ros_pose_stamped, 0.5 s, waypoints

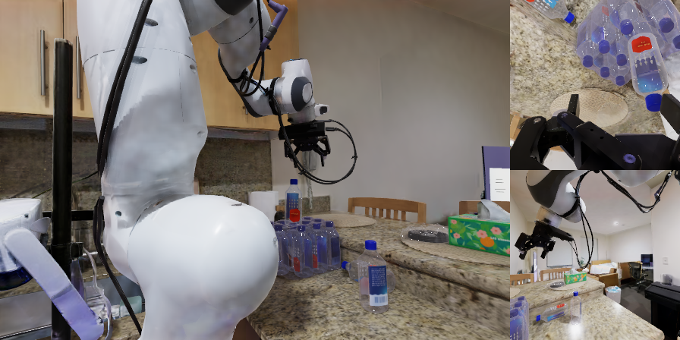R 574 274 397, 45 24 -86, -49 87 -1, 87. Camera -104 -280 367, 62 78 3, 79 -62 -3
pose: {position: {x: 0.5740, y: 0.2738, z: 0.3974}, orientation: {x: -0.244, y: 0.933, z: 0.061, w: 0.256}}
gripper: {position: 0.0874}

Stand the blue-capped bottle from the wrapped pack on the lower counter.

pose: {position: {x: 0.5937, y: 0.3750, z: 0.4085}, orientation: {x: -0.273, y: 0.927, z: 0.072, w: 0.246}}
gripper: {position: 0.0871}
